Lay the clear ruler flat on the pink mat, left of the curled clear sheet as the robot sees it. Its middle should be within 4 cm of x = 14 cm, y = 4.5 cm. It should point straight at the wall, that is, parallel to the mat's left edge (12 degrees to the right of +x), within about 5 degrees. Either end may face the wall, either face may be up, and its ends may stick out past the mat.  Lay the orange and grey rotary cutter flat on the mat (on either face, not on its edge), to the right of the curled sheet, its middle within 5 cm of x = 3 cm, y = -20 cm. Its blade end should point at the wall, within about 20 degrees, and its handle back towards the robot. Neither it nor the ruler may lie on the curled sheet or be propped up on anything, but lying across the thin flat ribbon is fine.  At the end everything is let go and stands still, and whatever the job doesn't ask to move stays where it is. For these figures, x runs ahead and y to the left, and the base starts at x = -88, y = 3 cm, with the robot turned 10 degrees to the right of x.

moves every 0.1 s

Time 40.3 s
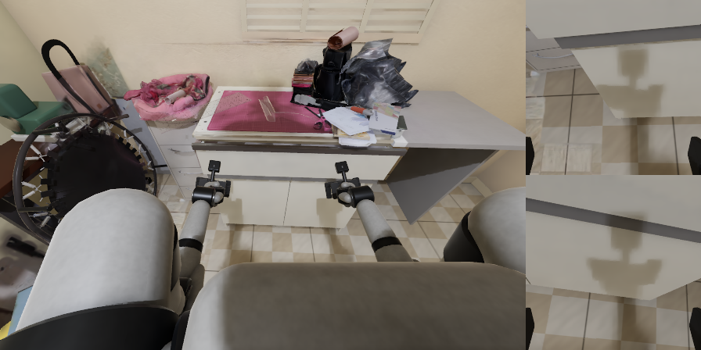C546 R582657390510567574598480505089e574602273 L447655391491565576599517498089e455603272

R507489499499499501463 L495488498504504505460 B500500502
R516480497497498501463 L492477497508509510460
R522473497496498501477 L488473496509511514470
R523473497496498501500 L490476494508512513490
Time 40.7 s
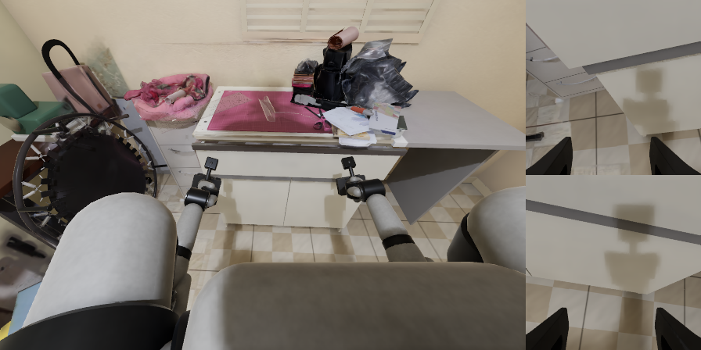C546 R587649389507570571598481508050e579600272 L443645390491555583595531490044e448602266

R520471498497498502500 L491474494509512513500
R520472498497498502500 L489473494509511513500
R520472498497498502500 L489473493508511513500
R520471498497498501500 L486470494509511513500
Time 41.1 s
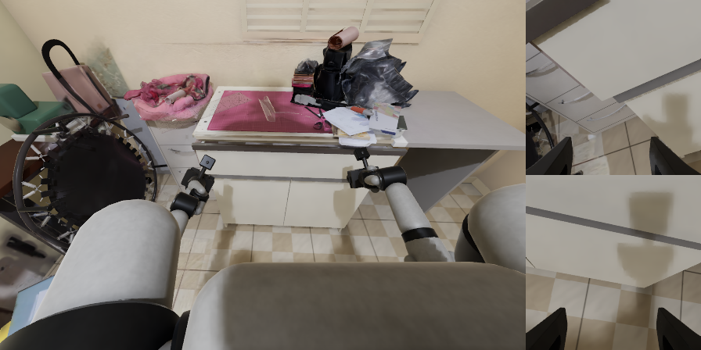C546 R594640388504573568598484511051e586597273 L439635388495544590587547482044e439599260

R520471498498498501500 L486469494509511514500
R520471498498498501500 L487471494508511514500
R520472497497498502500 L490475494508512513500
R519471498496497502500 L491478495509512513500
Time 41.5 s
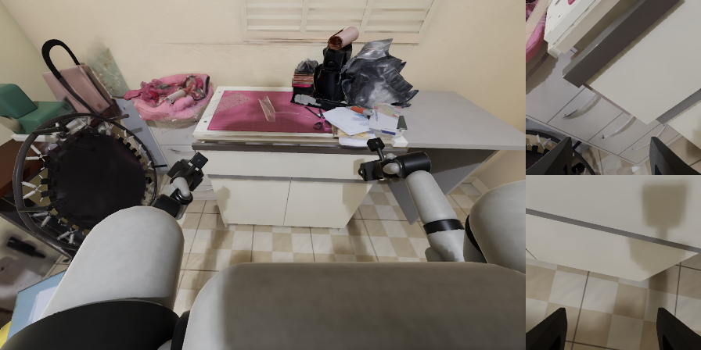C546 R602629386500576564598487515051e594591274 L433620386504528596571567477044e429593254

R520469499496497502500 L492480495508511513500
R520469499497498502500 L491480495508511513500
R521469498497498501500 L490477495508511513500
R519471497496498501500 L489478494508510513500
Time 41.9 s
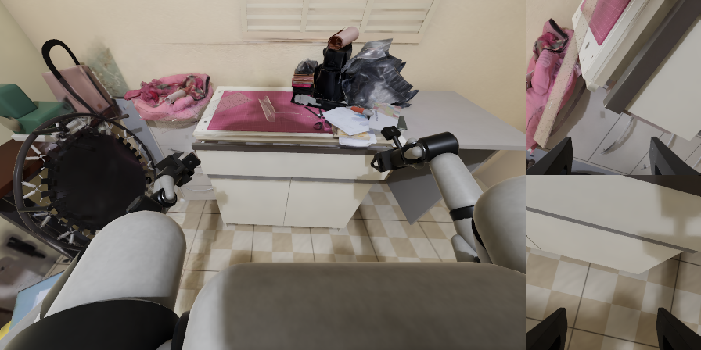C546 R608619386496579561598490519051e600584276 L431610385513518597556580477044e423589251

R520471497496498502500 L489478494508511514500
R522470497497498502500 L488477494508511513500
R523471496497499501500 L487476495509510513500
R522471496496499502500 L488474495509510513500
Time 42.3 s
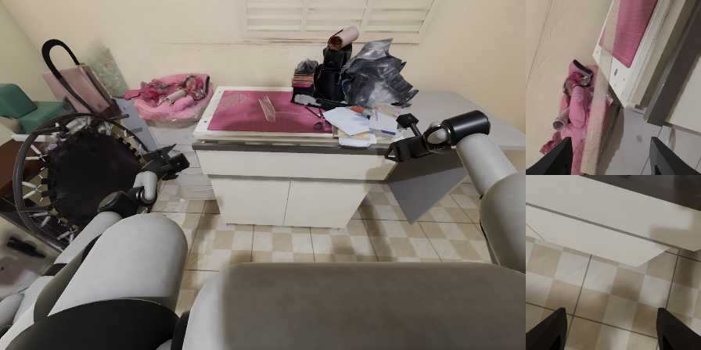C546 R616606384492582556597493523051e608572277 L426599382528509596534592481044e418582251

R521471497496498502500 L488474495509510513500
R522470497497499501500 L487471496510510514500
R519472497497498502500 L488472497510510513500
R519473496496498502500 L487468497510510513500
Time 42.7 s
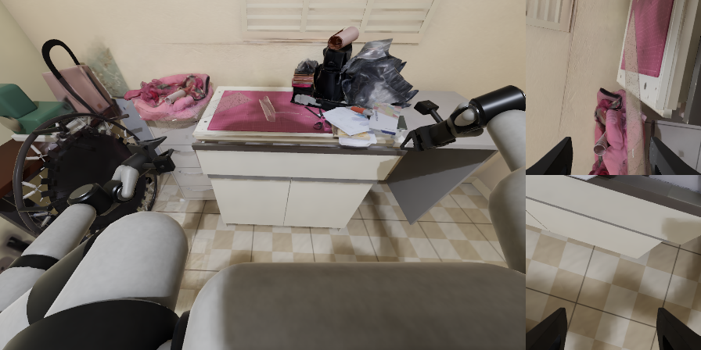C546 R624596383489585551597497526051e613560279 L422589379541504591514598490044e414576254

R521470496496498502500 L487467497510511513500
R520467498497498502500 L487468497510511513500e497490517
R514477499 L492478500506506508500e501498511
R506489500 L498490502503501501500
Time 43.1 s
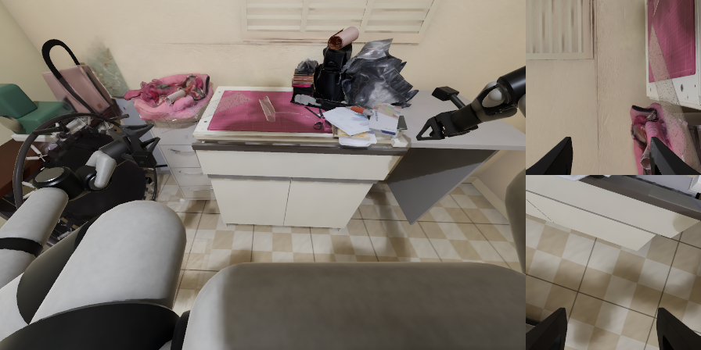C546 R630586382487587548596499528051e615549280 L417579378550501586499600499044e412571258

L502499501
R501502499 L501502500
hold
hold
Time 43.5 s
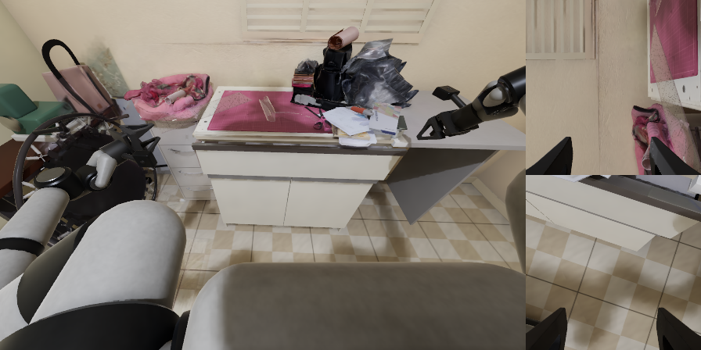C546 R630586382486587548596499528051e615549280 L417578379550500586500600500044e412572258

hold
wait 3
B505499501
B509498502
B514497503
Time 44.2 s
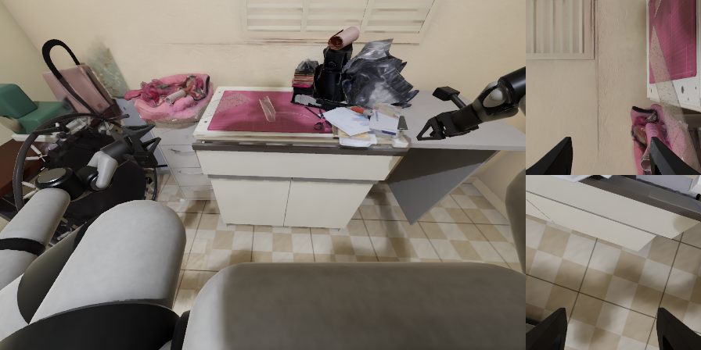C546 R630586382486587548596500528051e615549280 L418579378551500586500600500044e412572259

B517496503
B519495503
B519495503
B519495503
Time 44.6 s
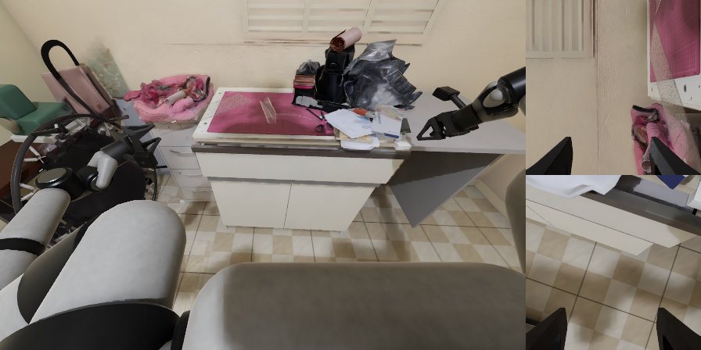C546 R630586382486587548596500528051e615549280 L418579378551500586500600500044e412572258

B519495504
B519495504
B519495504
B519495503
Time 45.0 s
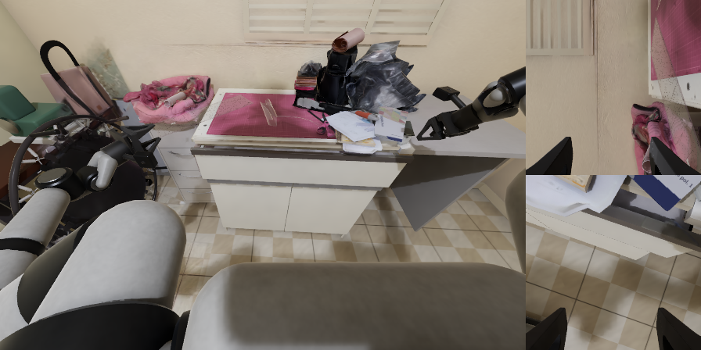C546 R630586382486587548596500528051e615549280 L418579378551500586500600500044e412572258

B519495503
B518496503
B518496504
B518496504
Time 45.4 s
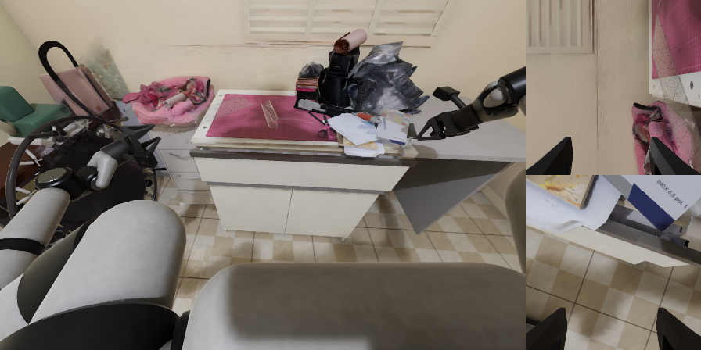C546 R630586382486587548596500528051e615549280 L418579378551500586500600500044e412572259

B519495504
B519495503
B519495503
B519495503
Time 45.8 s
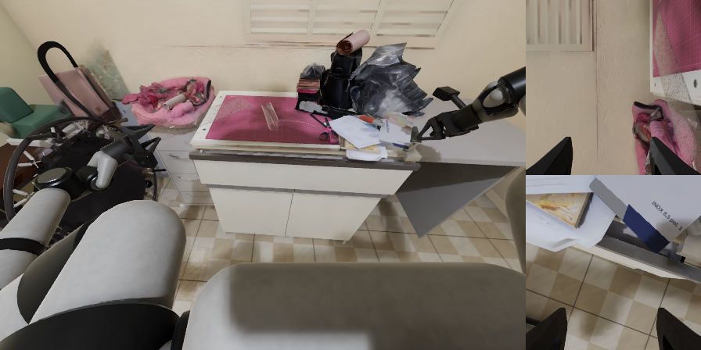C546 R630586382486587548596500528051e615549280 L418579378551500586500600500044e412572258

B519495504
B519495504
B519495504
B519495504
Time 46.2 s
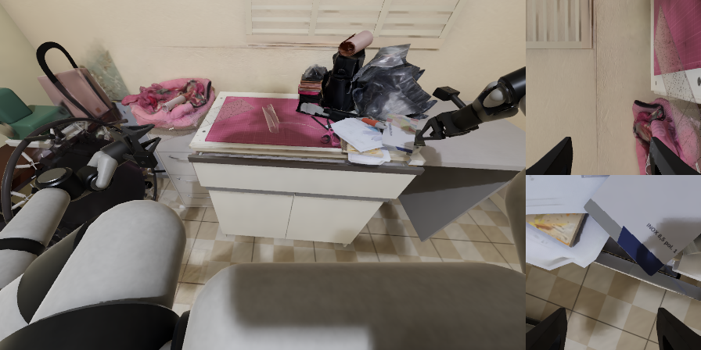C546 R630586382486587548596500528051e615549280 L418579378551500586500600500044e412572258

B518495503
B518495503
B518495503
B519495504
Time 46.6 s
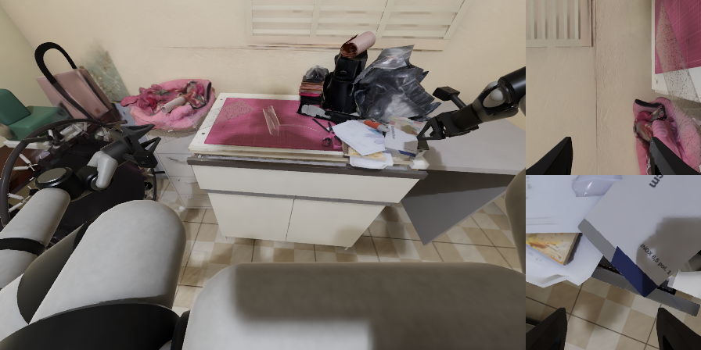C546 R630586382486587548596500528051e615549280 L418579378551500586500600500044e412572258

B519495504
B519495504
B519495503
B519496503
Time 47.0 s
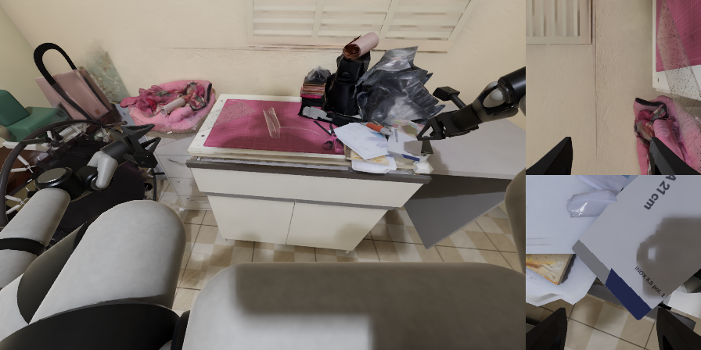C546 R630586382486587548596500528051e615549280 L418579378551500586500600500044e412572258

B519496503
B519495504
B518495504
B518495504
